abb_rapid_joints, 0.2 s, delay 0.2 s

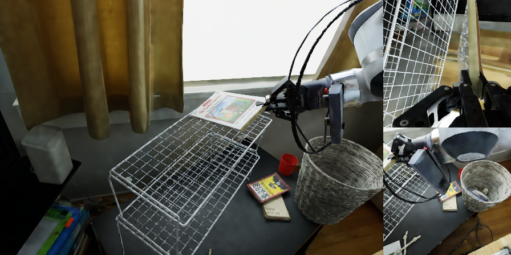R joints -2 -7 -16 -153 85 119 -56, 467 52 531, 47 78 -42, 18 37 91, 13. Camera 11 445 870, 74 -31 -60, -34 -94 7
MoveAbsJ [-1.8,-6.8,-16.5,-153.2,85.4,119.4,-55.8], vmax, fine, tool0;
g_MoveTo 13.0;

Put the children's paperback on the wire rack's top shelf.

MoveAbsJ [1.7,0.2,-13.1,-148.2,88.2,119.9,-55.2], vmax, fine, tool0;
g_MoveTo 0.2;
